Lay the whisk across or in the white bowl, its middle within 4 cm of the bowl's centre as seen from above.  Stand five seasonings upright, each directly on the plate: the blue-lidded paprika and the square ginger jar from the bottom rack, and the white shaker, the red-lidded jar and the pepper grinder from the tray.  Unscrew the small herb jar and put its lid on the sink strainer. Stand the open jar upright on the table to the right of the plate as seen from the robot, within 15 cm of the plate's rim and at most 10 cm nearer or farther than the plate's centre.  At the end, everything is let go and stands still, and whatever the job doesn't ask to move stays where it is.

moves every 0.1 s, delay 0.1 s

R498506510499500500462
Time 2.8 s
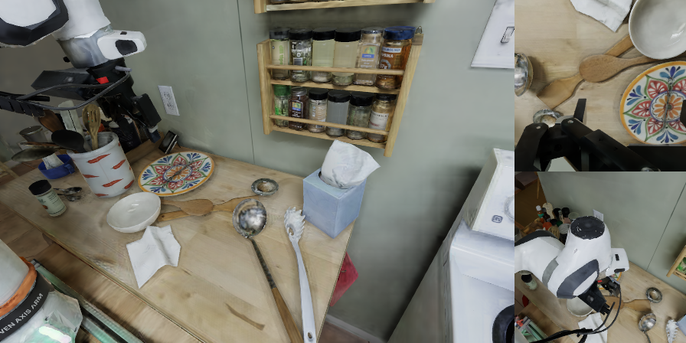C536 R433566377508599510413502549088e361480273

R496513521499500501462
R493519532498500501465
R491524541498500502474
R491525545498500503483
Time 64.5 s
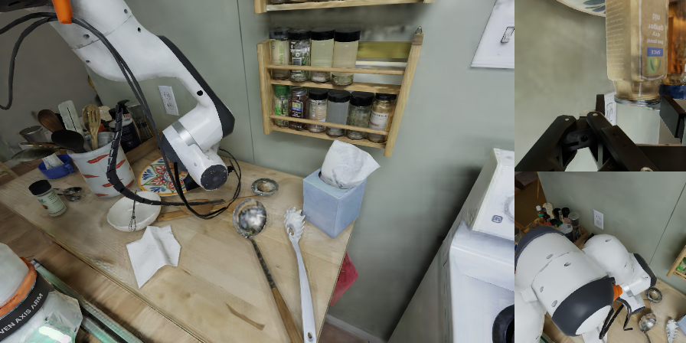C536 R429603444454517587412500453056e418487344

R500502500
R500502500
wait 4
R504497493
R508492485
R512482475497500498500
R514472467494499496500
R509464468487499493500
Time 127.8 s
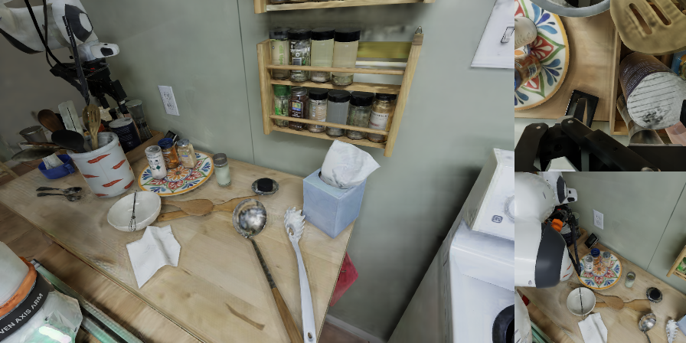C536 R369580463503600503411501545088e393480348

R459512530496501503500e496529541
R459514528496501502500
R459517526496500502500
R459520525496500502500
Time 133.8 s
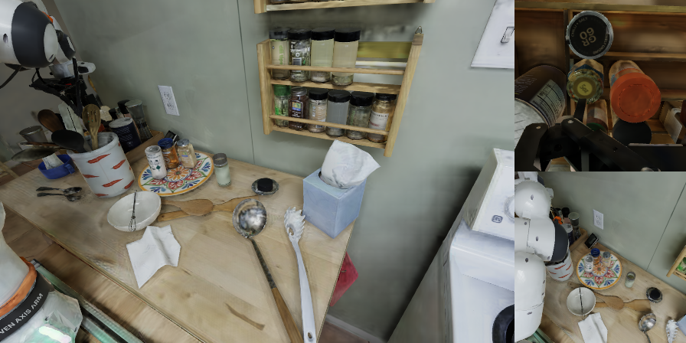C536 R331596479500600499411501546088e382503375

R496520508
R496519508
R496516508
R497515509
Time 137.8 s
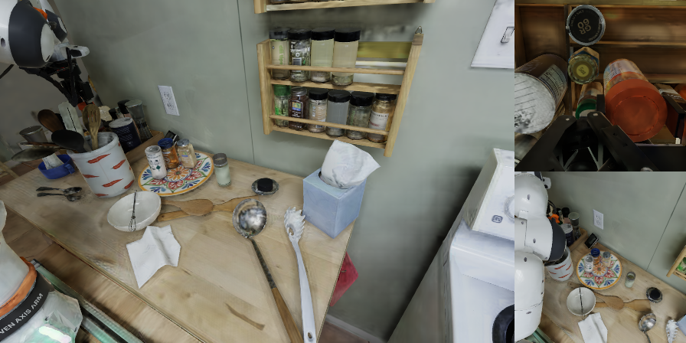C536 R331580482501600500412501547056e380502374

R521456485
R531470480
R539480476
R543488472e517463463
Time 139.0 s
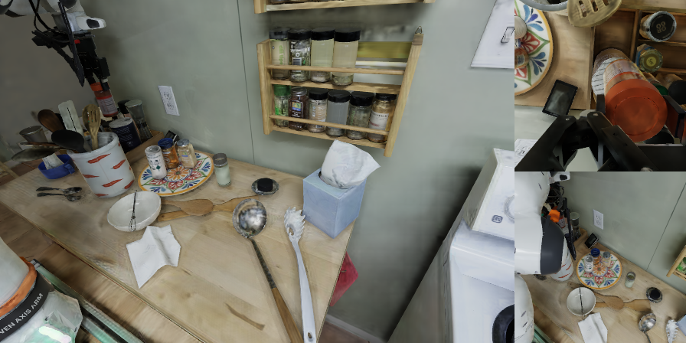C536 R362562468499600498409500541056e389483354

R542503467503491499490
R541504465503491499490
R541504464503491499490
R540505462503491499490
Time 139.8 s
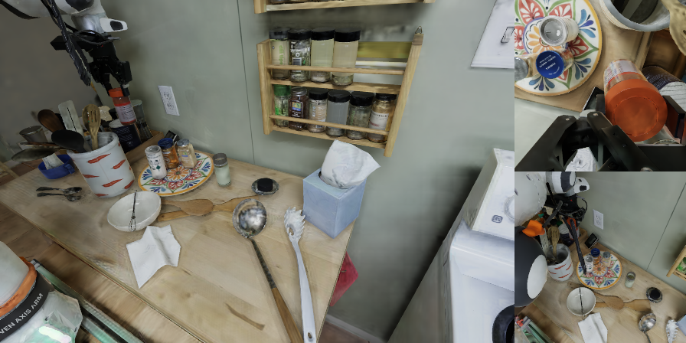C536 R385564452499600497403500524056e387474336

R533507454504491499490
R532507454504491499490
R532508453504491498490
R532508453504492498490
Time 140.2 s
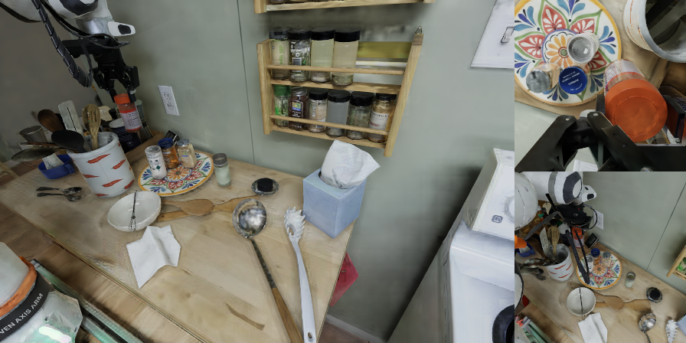C536 R394566441499600497401499515056e382471327

R531508454504492498490
R531508454504492499490
R532508455504492499490
R532509455504492499490
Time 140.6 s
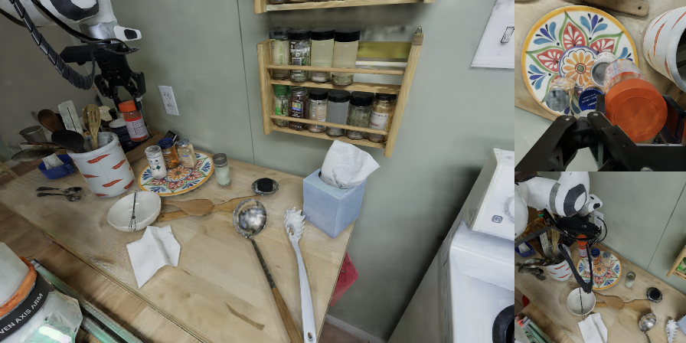C536 R402568429499600496400499506056e377470318

R531511456504492499490
R528520461504492499490
R524528467504493498490
R518538478504495498490
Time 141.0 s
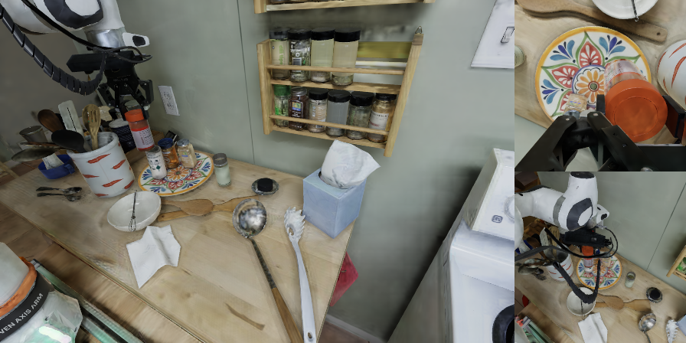C536 R410571418499600496400499498056e374469312

R512544486504497499490
R509548493504499499490
R507550498503499499490
R506550502
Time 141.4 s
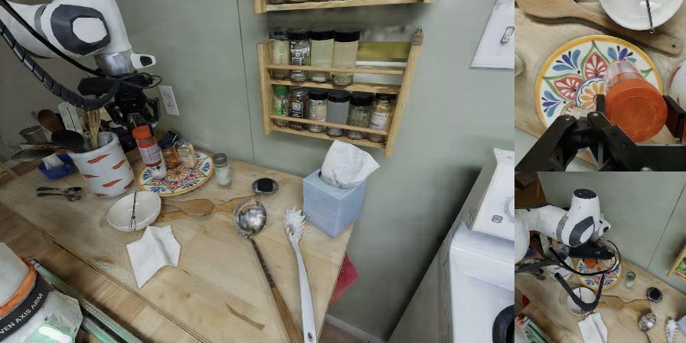C536 R413583414500600498400499495056e375469312

R506547504
R507537503
R509531504
R510525505
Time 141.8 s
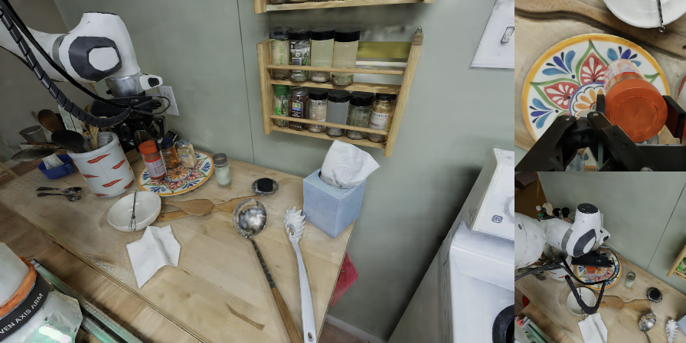C536 R413595415498600498400498494056e379469319

R510521506502501497490
R509517505502501498490
R509514505502501498490
R509512506502501497490
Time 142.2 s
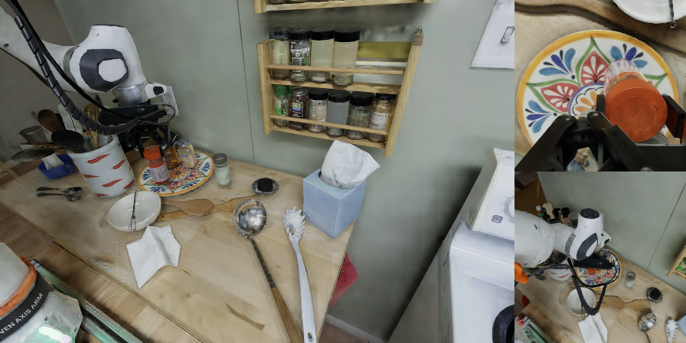C536 R413601416498600499400498494056e383470323

R510511506501501497490
R509511507501501497490
R509511508
R508509507
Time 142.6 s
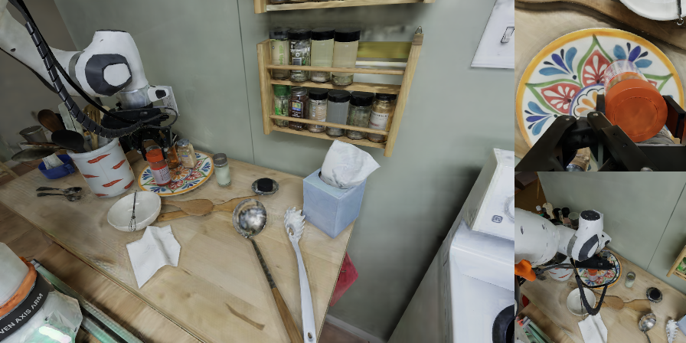C536 R414604417498600498400498493056e385471325

R508507506
R507504504
R507503503502501498490
R507502503502501498490
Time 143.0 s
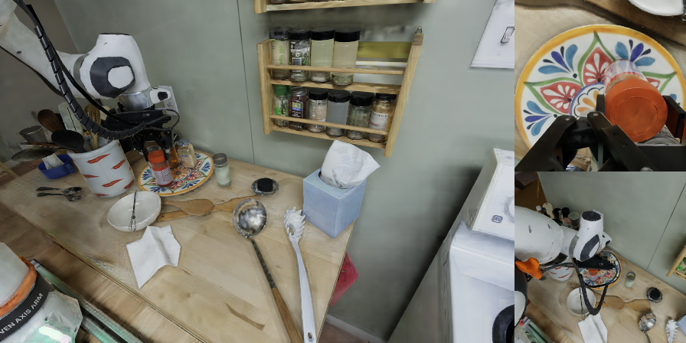C536 R414605418498600498400498494056e387471327

R507502502502501498490
R506502501
R504502500
R501502499
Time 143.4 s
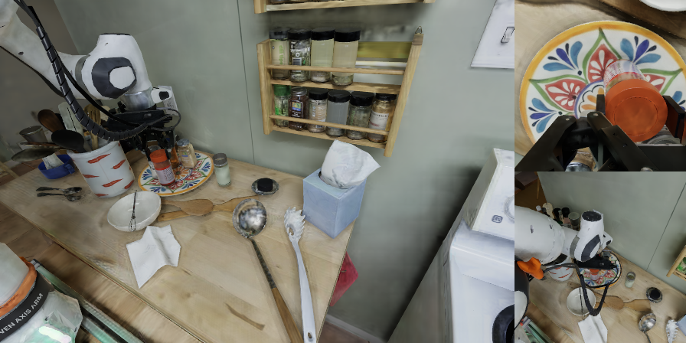C536 R416605419499600500400499494056e387471327

hold
R499500498
R499500498
R500500498
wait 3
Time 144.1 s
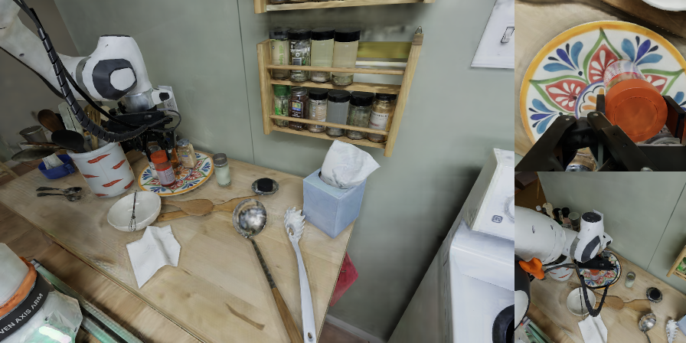C536 R416606419500600500400500494056e387471327

hold
R500498499
R500498499
hold
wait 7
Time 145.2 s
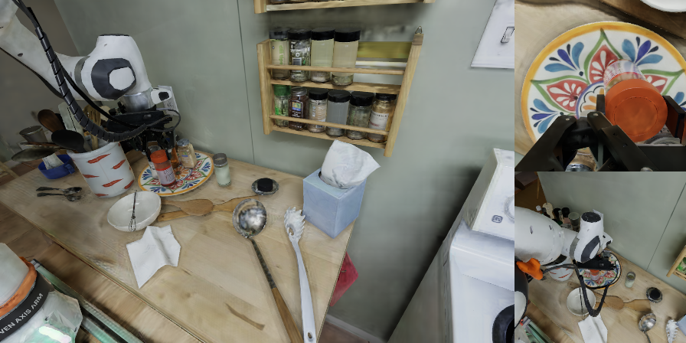C536 R416606419500600500400500494056e387471327

hold
R500500500500500500514
R500500500500500500512
R500500500500500500512
R500500500500500500506
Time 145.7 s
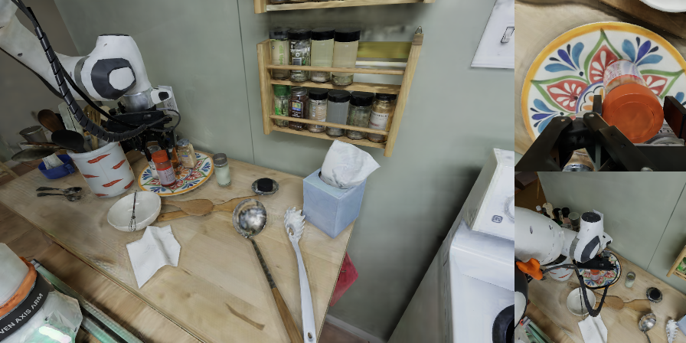C536 R416606419500600500400500494065e387471327

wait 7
R499489501
R499478501
R497461504500501500520
R494448508501502501520
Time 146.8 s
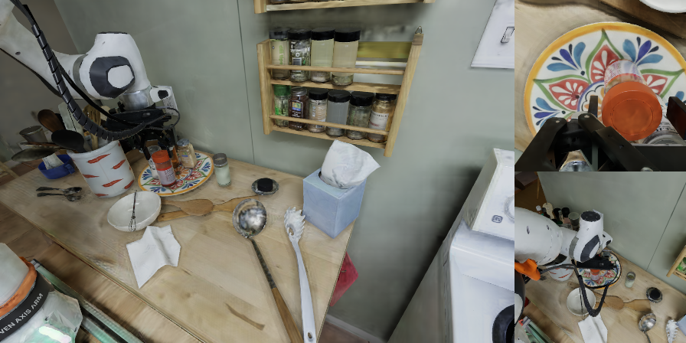C536 R417603419501600500400501495069e385471325

R487450518502504501517
R481457526503505501508
R476469532504507501500
R473478537504508502500
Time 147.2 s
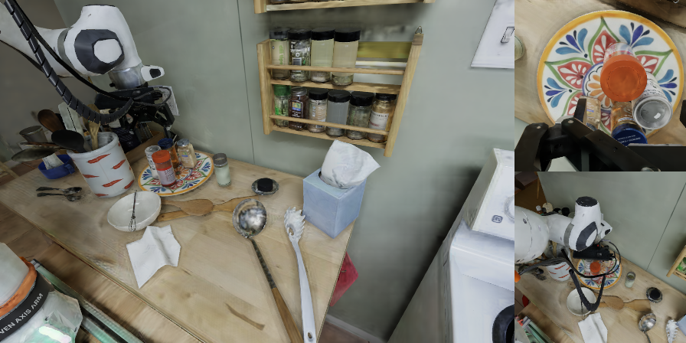C536 R415590423503600503400503498088e380470321

R473483539504508502500
R474484541504508502500
R475486543504509502500
R476487544504509502500
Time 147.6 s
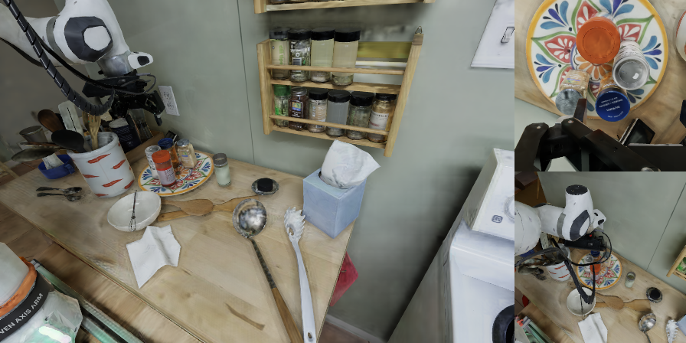C536 R407583433504599509400504507088e380470321

R477489546504508501500
R477490547504508501500
R477491548504508501500
R476492548504508501500
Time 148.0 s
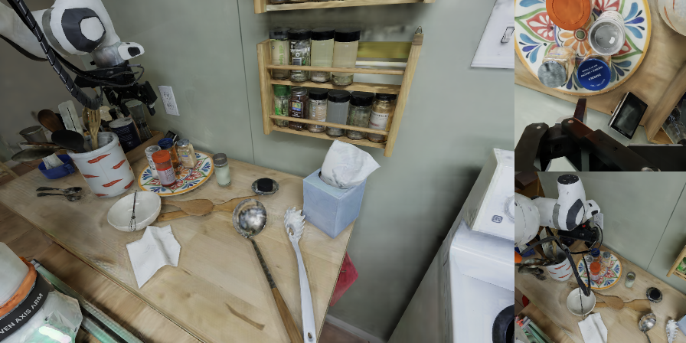C536 R400579444506599514401504516088e381471325

R475494549505508501500
R474495549505508501500
R473497549505509501500
R473498549505509501500
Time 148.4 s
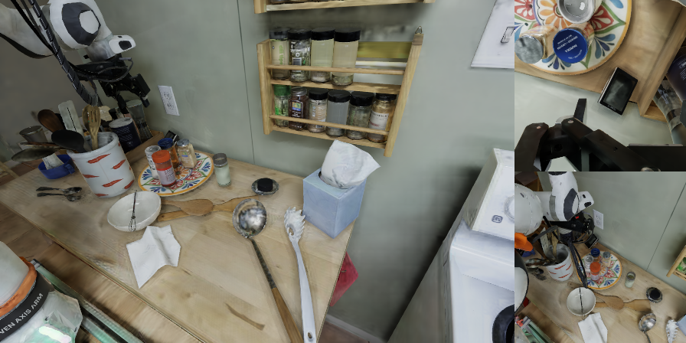C536 R393575455509598518403504524088e384472331

R472499549505509501500
R471501549505508501500
R471502549505508502500
R471503547505508502500
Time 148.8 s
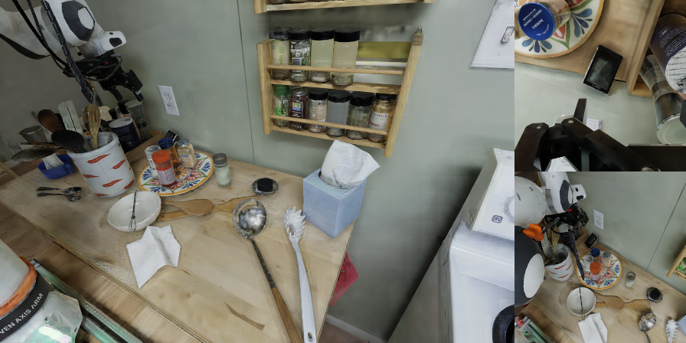C536 R385574466512597523406504533088e387475338

R480504537503506502500
R483504533502506501500
R487504529502505501500
R488504527501505500500
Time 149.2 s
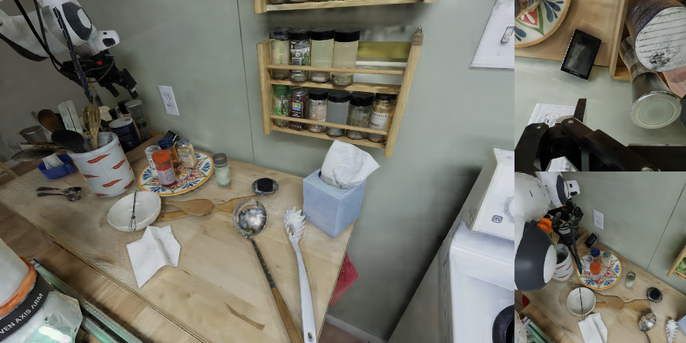C536 R378573475512595527408501538088e389478345

R489504524501505500500
R493504518500503500500
R495505516499503500500
R497504514499503500500
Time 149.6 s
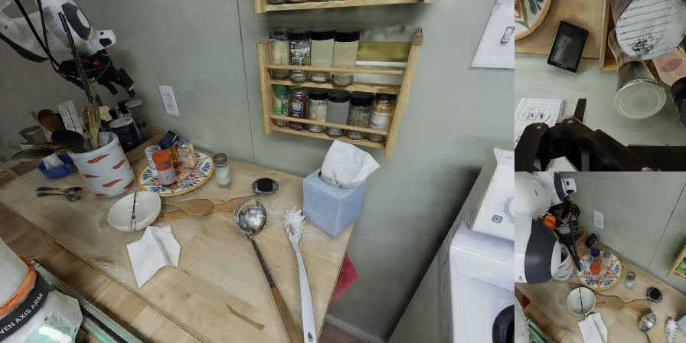C536 R374573480513595529409500542088e389480348

R496504514499503500500
R496504514
R495505514499503499500
R496505514
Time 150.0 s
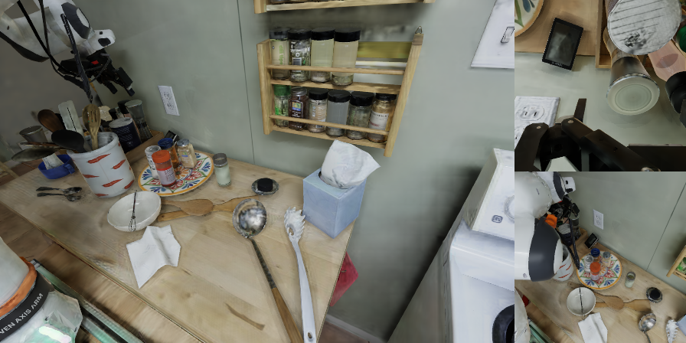C536 R372573482514594530410499543088e389481350

R497505512
R499505510
R501505508
R502505507
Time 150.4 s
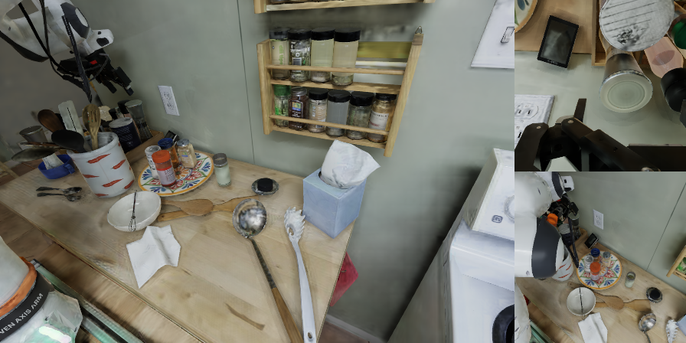C536 R371573484514594530410500544088e389482352

R502505506
R502505505
R501505505
R500504504
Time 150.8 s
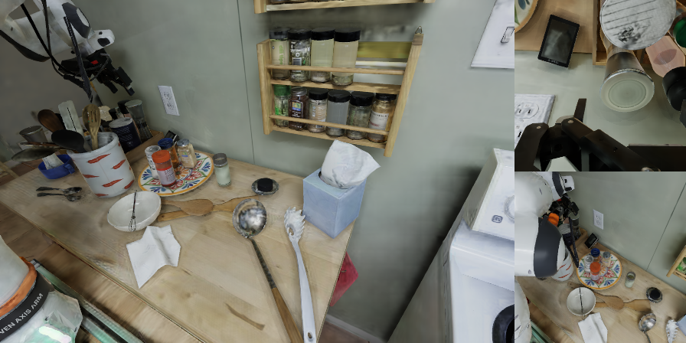C536 R371574485515595529411500545088e389483353

R500502502
hold
hold
R500498499
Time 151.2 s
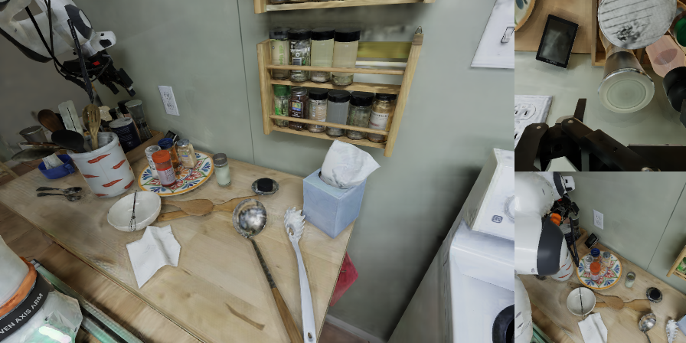C536 R371575486515595528411501545088e389484355

hold
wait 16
R503506502
R506510507
R507516509
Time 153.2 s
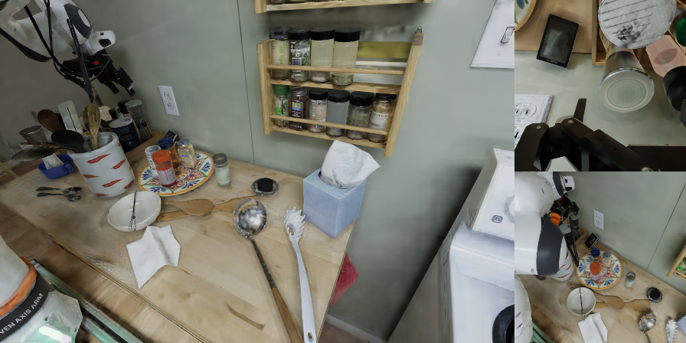C536 R372574486515595528411501545088e389484355

R506522511501500501500
R502526511
R499526511
R497523511502500502500
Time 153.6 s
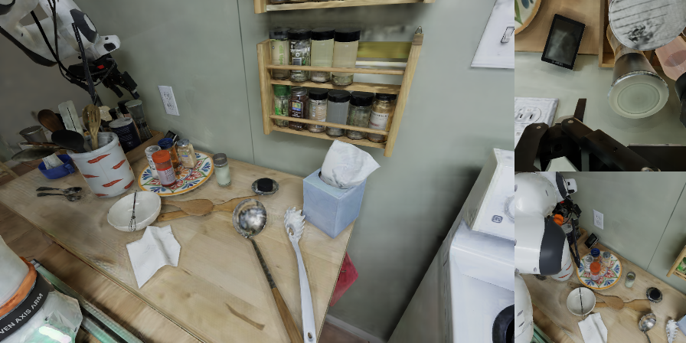C536 R374579486517595527411502546088e390485356

R496517510502500502500
R496514510502499502500
R496513510503499502500
R496514509503499502500
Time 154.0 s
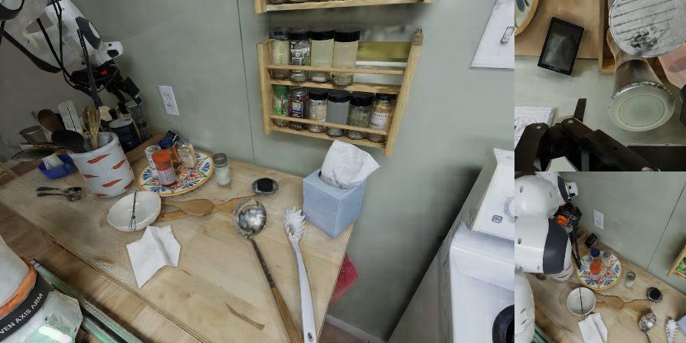C536 R374583486516595527411502546088e390486358

R496515509
R496515509
R496511509
R496509509
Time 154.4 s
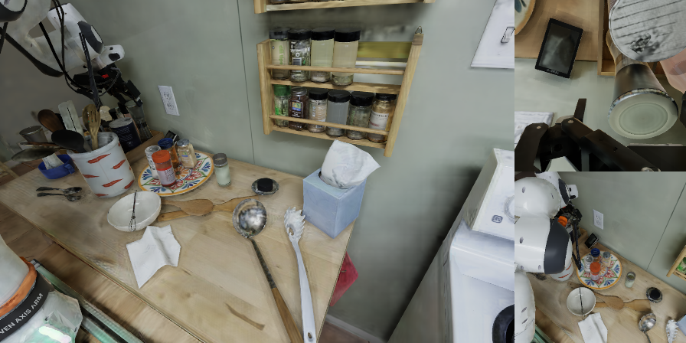C536 R374586486516595527411502545088e391487358

R496506509
R497505509
R497505509
R497505509
R497505508501500501460
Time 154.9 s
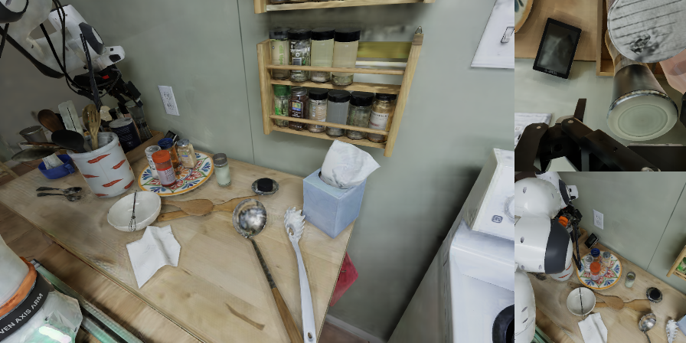C536 R374586487515595528411501545088e391487359

R498504506501500501460
R498502505501500500460
R499499504500500500460
R501499502500500500460
